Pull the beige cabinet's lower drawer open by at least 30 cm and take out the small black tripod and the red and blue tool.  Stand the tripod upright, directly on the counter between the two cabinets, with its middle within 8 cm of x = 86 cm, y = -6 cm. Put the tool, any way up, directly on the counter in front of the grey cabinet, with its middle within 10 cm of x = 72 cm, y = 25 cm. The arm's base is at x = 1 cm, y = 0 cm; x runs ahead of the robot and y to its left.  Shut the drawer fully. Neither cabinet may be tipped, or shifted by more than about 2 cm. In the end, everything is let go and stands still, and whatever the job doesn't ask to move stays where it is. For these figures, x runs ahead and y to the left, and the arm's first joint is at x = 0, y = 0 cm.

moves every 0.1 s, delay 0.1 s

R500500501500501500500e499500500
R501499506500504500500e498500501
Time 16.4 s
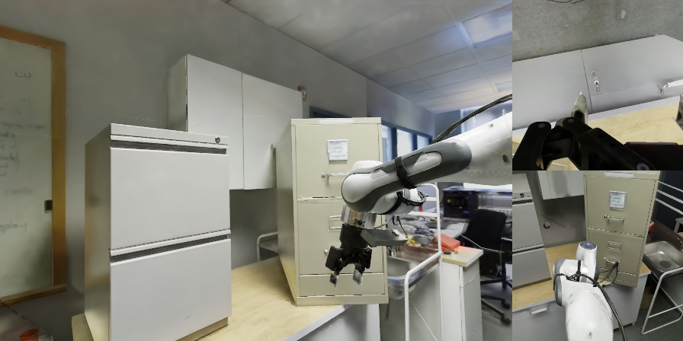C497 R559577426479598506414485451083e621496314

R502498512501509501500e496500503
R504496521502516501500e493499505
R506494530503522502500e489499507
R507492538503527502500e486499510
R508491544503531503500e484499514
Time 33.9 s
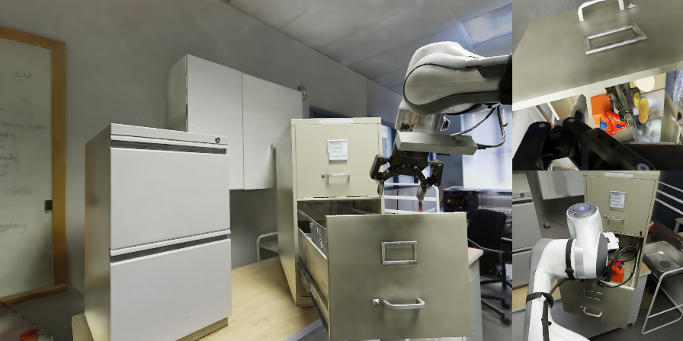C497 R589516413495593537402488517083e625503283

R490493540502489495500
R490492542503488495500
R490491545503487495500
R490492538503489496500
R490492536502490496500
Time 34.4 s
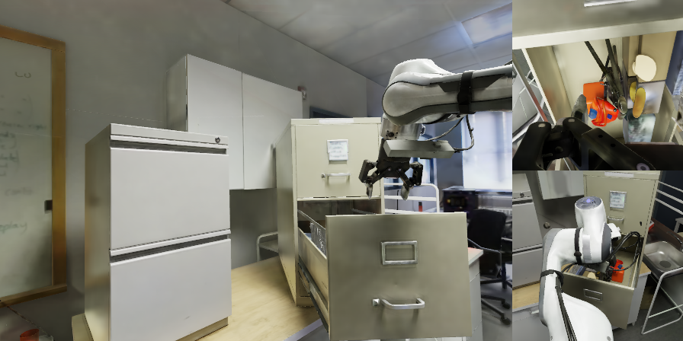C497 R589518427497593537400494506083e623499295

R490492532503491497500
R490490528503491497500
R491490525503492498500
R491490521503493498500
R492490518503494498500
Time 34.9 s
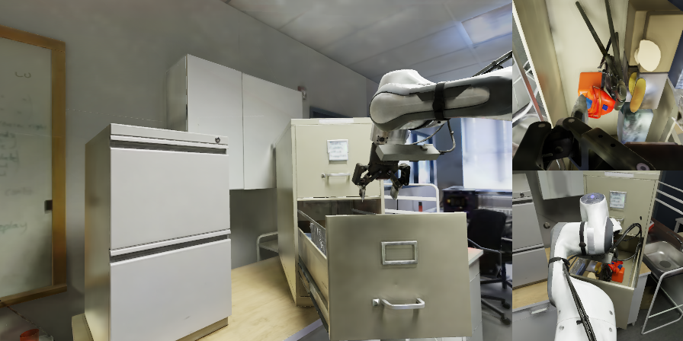C497 R588518436498593536400498499083e621497303

R492490515503494499500
R492490514503494499500
R492490513503494499500
R492490513503494499500
R492491511503495499500
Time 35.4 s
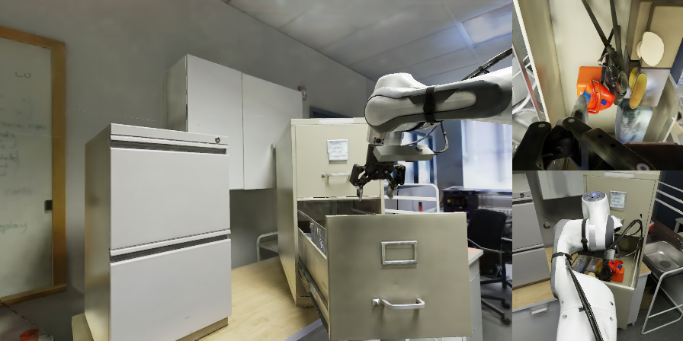C497 R588519440498593536400500496083e620496307

R492491509503496500500
R492490506503497500500
R492490504503497500500
R492490503503497500500
R492490503503497500500
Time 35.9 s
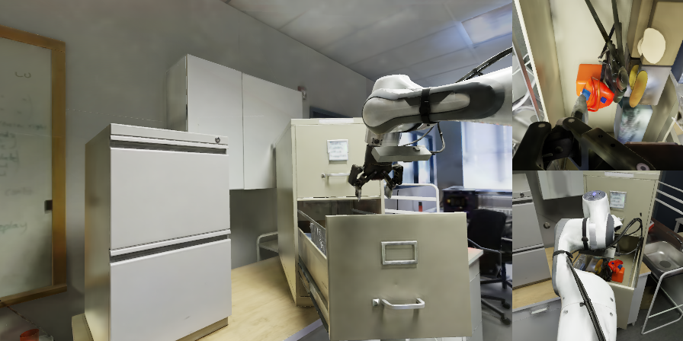C497 R588518442498593537400500495083e620496309

R494492502503497500500
R496495502
R498498501
hold
hold
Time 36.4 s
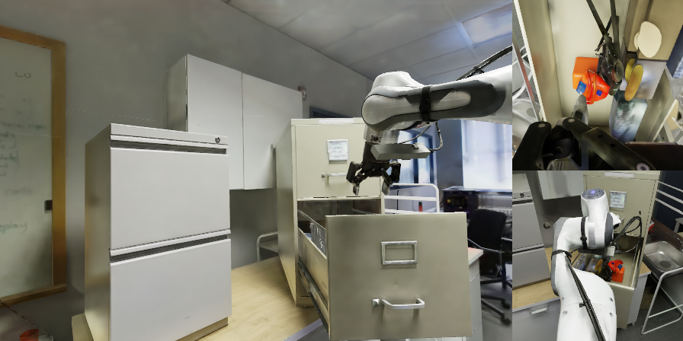C497 R586516443497592539400500492083e620496309

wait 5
R500514506503501501490
R500527514505501501490
R501540518507502501491
R503536512506502500500
R504537510507503501491
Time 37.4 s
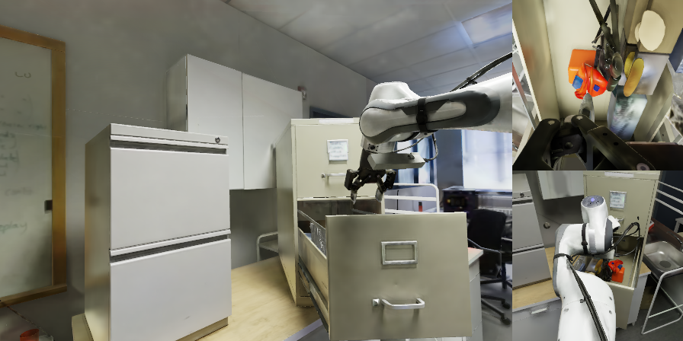C497 R585524449497590544400500491073e620496308

R503537510508503501491
R503538510508503501493
R504530504506503501500
R504526503504503501500
R504521503503503501500
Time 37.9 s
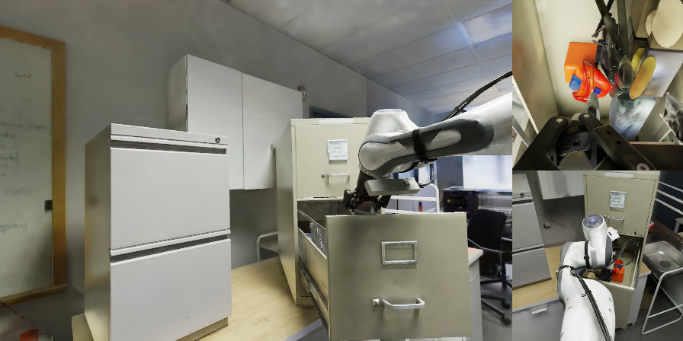C497 R584536455497586551400501492064e620496308

R504519503502503501500
R504516503501503501500
R503515503
R503513505
R502512505
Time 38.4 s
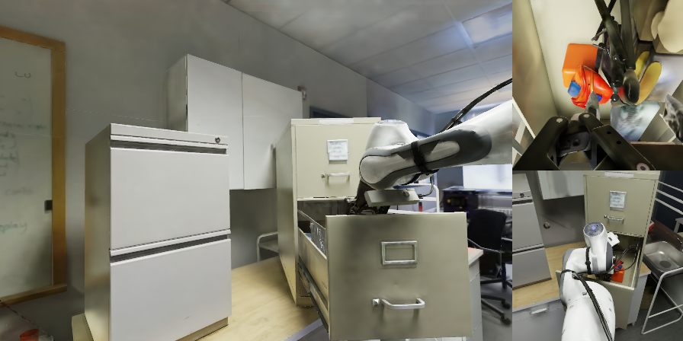C497 R585541457496585552400500492064e619496308

R503512506
R503512505
R503511505
R503510504
R503507503
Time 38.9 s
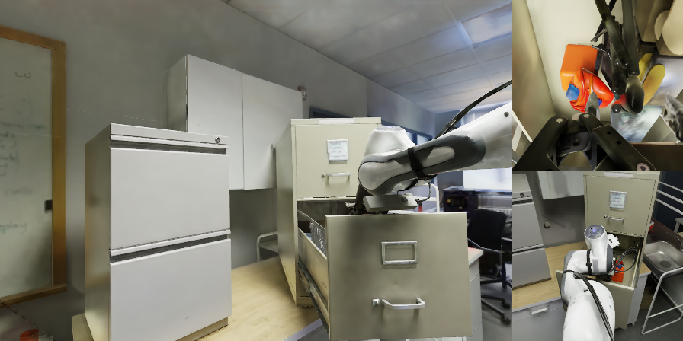C497 R584545459496585552400500492064e619496310

R503505502
R503503501
R504502500
R504502500501502500460
R503502499501502500460
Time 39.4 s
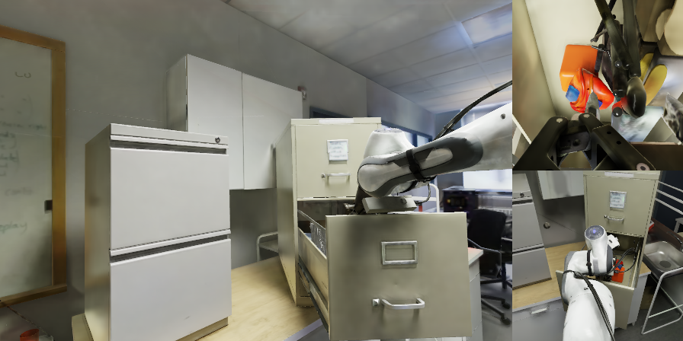C497 R585545460497585552400500493062e619496310

R502502499500501500460
R501501498500501501460
R501500498500500500460
R500499498500500500467
R500499498500500500470
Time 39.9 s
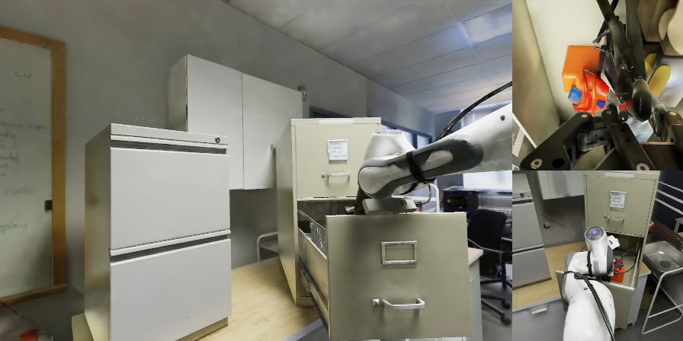C497 R585546460497585553400500495030e619496310

R500499498500500500470
R500499498500500500470
hold
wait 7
R500476500
R500452499
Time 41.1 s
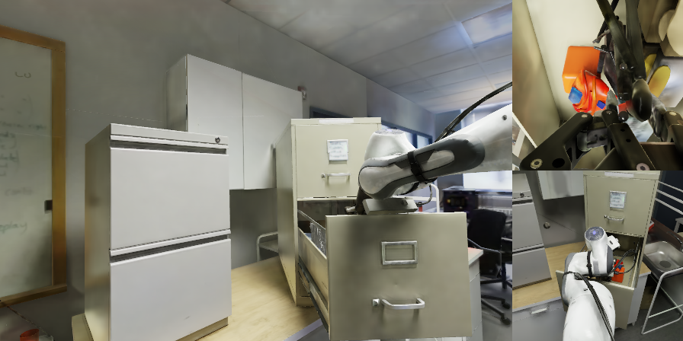C497 R585546459497585553400500495030e619496310

R499429498
R498415498
R495412496501499500490
R493414495501498501490
R490418493502497501490
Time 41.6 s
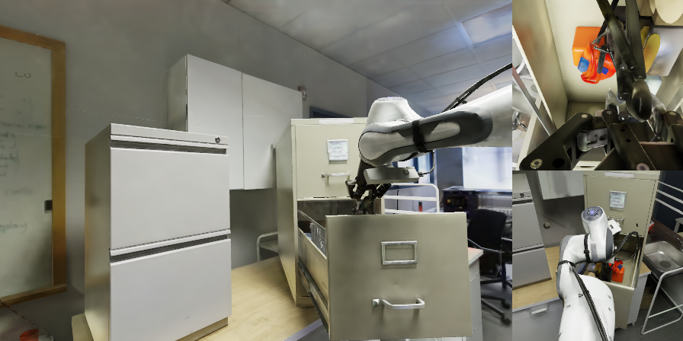C497 R586518456499583555400501497030e619496309

R489420492503497501490
R487421490504496501490
R486421490504496500490
R486421489504496500490
R486421491504497500490
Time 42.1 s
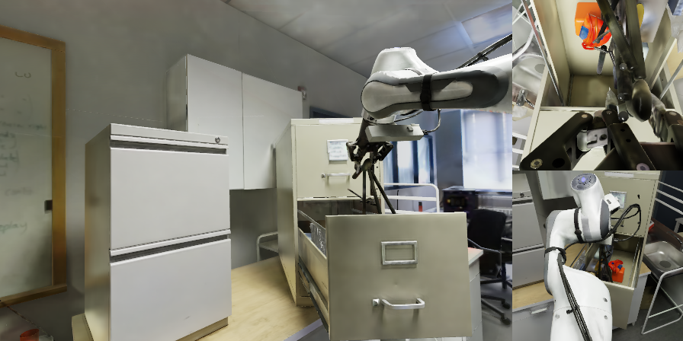C497 R584489449498579561400500497030e618496309

R487421493505497499490
R487421495505497499490
R490444503503497499490
R492467509
R494487515
